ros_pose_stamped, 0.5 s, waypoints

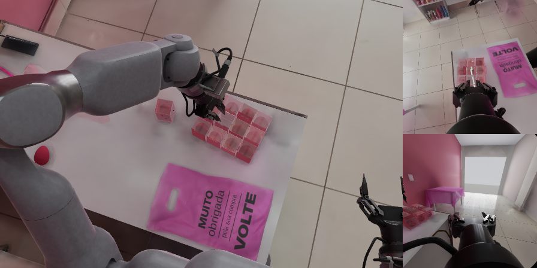R 420 -332 147, 94 23 -27, 25 -97 2, 88. L 456 92 113, 4 -35 -93, -98 15 -10, 20. Camera 104 26 1110, 28 9 -96, 32 -95 0
right_pose: {position: {x: 0.4204, y: -0.3325, z: 0.1466}, orientation: {x: -0.789, y: -0.106, z: -0.602, w: 0.065}}
right_gripper: {position: 0.0878}
left_pose: {position: {x: 0.4555, y: 0.0917, z: 0.1134}, orientation: {x: 0.635, y: -0.751, z: 0.149, w: 0.102}}
left_gripper: {position: 0.0205}

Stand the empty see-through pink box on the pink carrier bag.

left_pose: {position: {x: 0.4511, y: 0.0872, z: 0.0792}, orientation: {x: 0.634, y: -0.752, z: 0.147, w: 0.103}}
left_gripper: {position: 0.0200}
